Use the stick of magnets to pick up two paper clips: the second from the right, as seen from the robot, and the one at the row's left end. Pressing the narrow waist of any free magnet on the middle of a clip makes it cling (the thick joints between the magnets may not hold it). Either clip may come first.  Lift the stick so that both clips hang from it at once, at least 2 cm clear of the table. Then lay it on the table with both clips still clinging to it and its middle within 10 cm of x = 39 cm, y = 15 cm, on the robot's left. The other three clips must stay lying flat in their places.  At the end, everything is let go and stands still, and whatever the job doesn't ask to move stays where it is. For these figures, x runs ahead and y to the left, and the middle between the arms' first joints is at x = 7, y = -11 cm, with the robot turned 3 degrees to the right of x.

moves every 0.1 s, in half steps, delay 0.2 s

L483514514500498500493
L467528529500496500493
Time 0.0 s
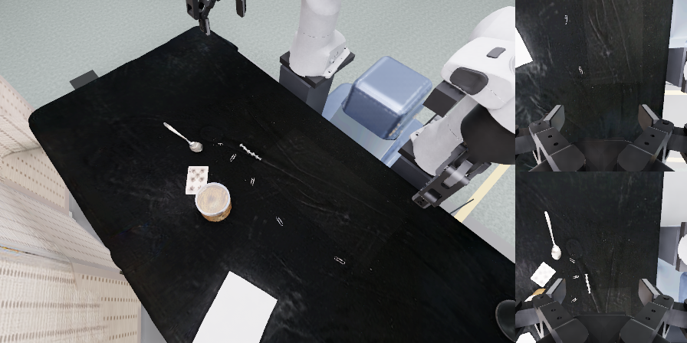C563 R482600393500600499576501565085e571517472 L567598297498600496575504567085e656517380

L448544544501496499486
L435560557503496500492
L434568558506496500493
L432572557507494499492
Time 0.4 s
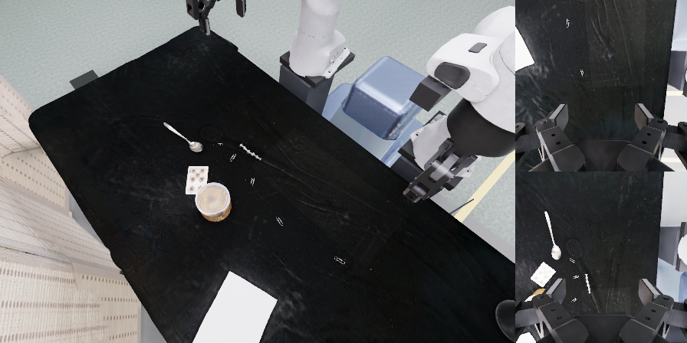C563 R482600393500600499576501565085e571517472 L563599300498600494574505567074e655517380

L432572557507494499492
L431572555507494499493
L447558543507496499500
L447558543507496499493
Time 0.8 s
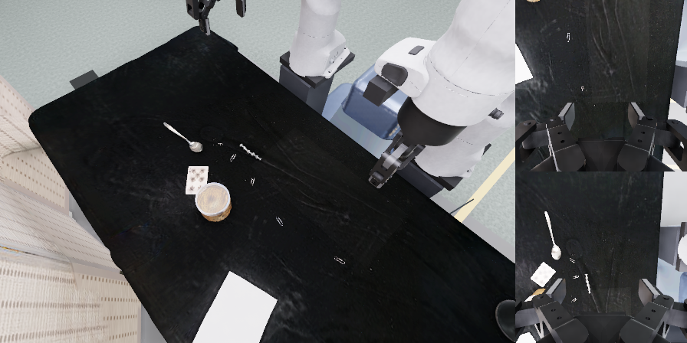C563 R482600393500600499576501565085e571517472 L554607308499600495573505568063e651515377

L444560546506494500493
L437564553506494500494
L448554547506494500500
L447558548507496499492
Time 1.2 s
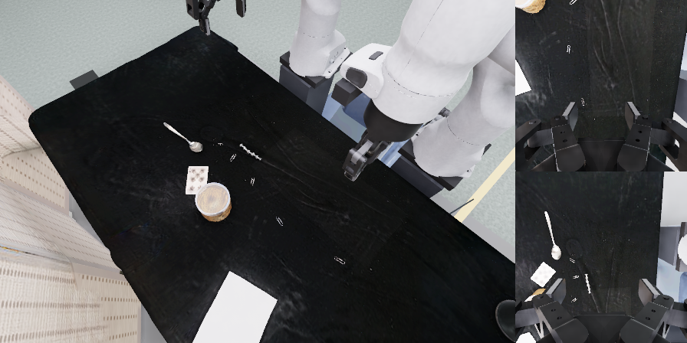C563 R482600393500600499576501565085e571517472 L546613314499600495572504569056e646512373

L442558550507494499492
L434562552507494499493
L444552546507496499500
L440554547507496499492
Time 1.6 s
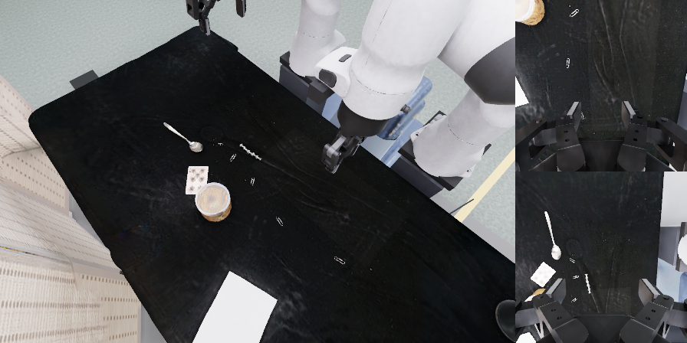C563 R482600393500600499576501565085e571517472 L539621321498600495571505570048e639510370

L434556550507494499492
L428560555507494499493
L441552546509496497500
L440556547507496496500
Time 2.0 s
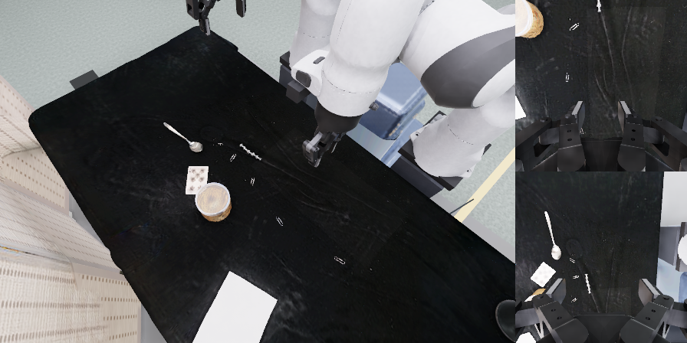C563 R482600393500600499576501565085e571517472 L532626327498600495570505571040e633509366

L435558545506494497500
L428562550506494497500
L441554540
L440556541
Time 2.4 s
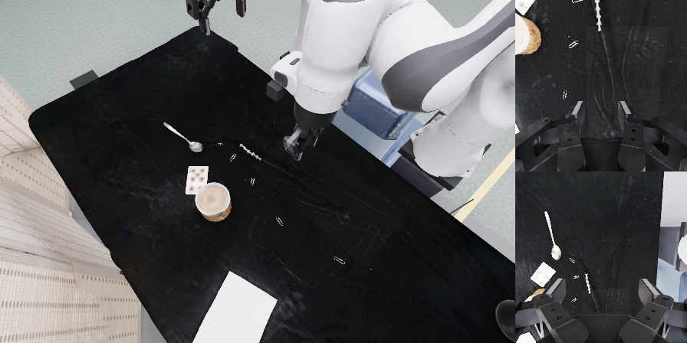C563 R482600393500600499576501565085e571517472 L524632334498600497568503573040e624509362

L437560541
L431564547503496497500
L443556541
L443562544
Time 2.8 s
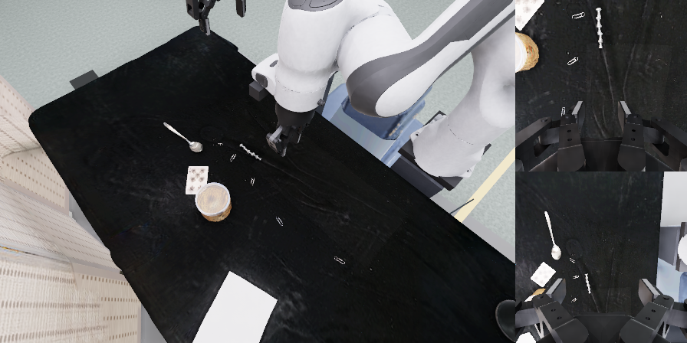C563 R482600393500600499576501565085e571517472 L517638340499600498568503574040e614510356

L440566544
L435568545503496497500
L443560541
L448560536
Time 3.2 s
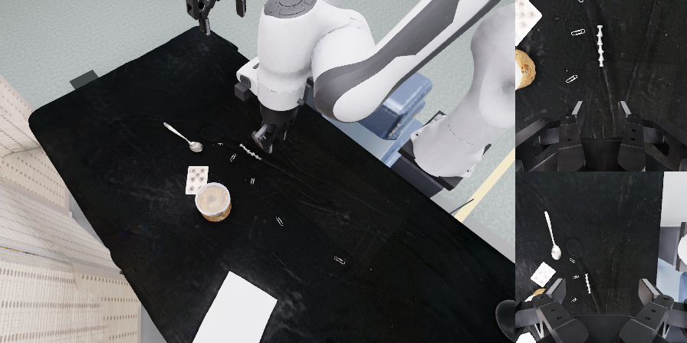C563 R482600393500600499576501565085e571517472 L510645346499600498567502575040e604512351

L456558529
L461554520501498499500
L467550518
L471546514501496499500
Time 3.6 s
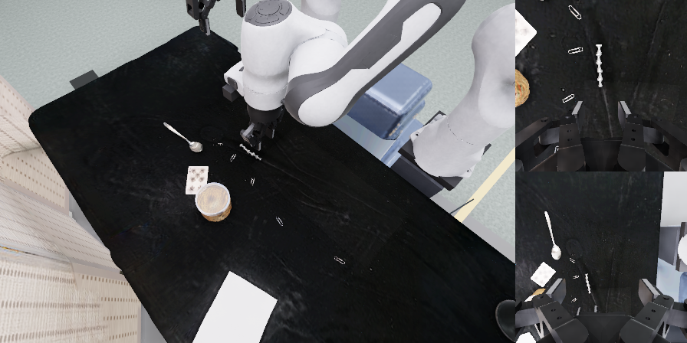C563 R482600393500600499576501565085e571517472 L503651352500600499566501575040e595516347

L479536509
L483534505
L486532503
L487534501
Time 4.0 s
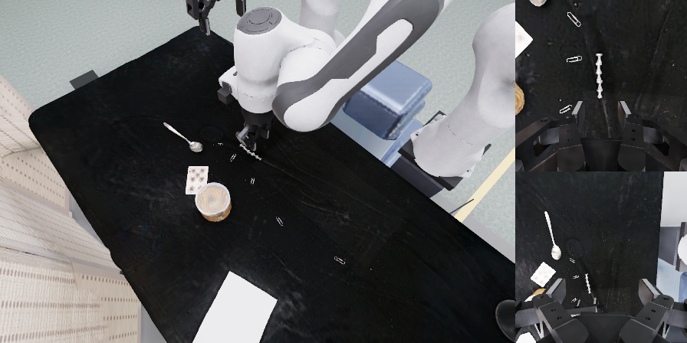C563 R482600393500600499576501565085e571517472 L501656354500600500565500576040e590519345

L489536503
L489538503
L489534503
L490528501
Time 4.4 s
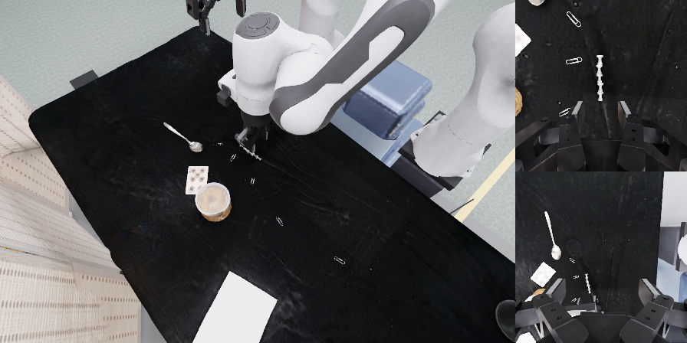C563 R482600393500600499576501565085e571517472 L500658354500600500564500576040e589519344

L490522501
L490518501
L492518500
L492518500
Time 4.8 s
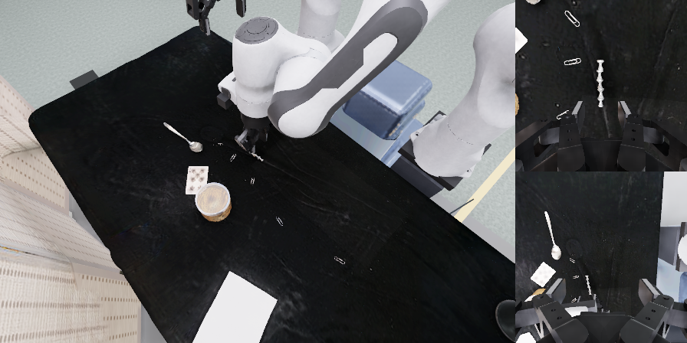C563 R482600393500600499576501565085e571517472 L500660355500600500564500577040e587521344

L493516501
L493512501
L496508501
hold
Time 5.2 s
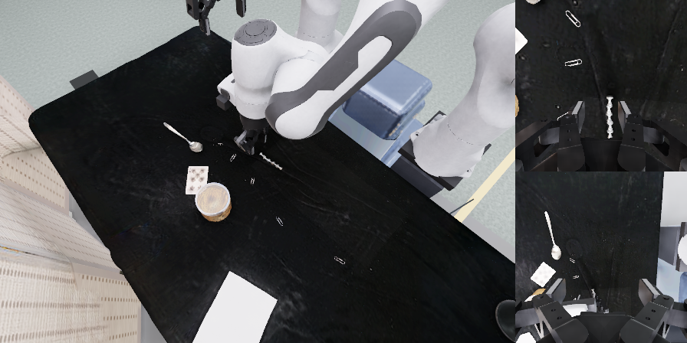C563 R482600393500600499576501565085e571517472 L499662355500600500564500577040e586521343

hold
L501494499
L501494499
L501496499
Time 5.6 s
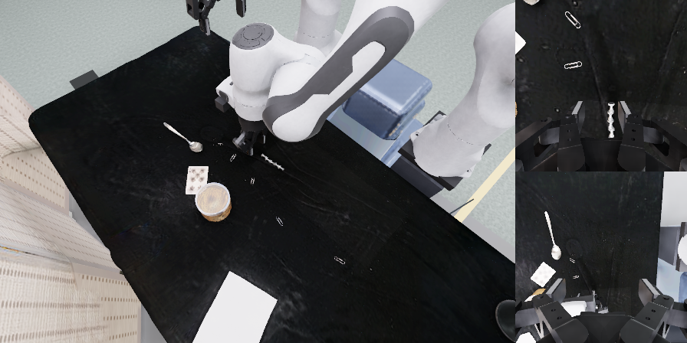C563 R482600393500600499576501565085e571517472 L498662355500600500564500577040e585522343

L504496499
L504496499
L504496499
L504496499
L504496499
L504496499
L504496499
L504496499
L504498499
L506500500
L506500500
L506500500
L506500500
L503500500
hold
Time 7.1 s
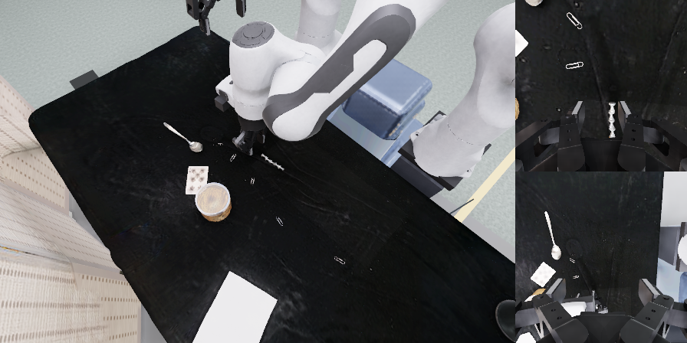C563 R482600393500600499576501565085e571517472 L499662355500600500564500577040e585522343

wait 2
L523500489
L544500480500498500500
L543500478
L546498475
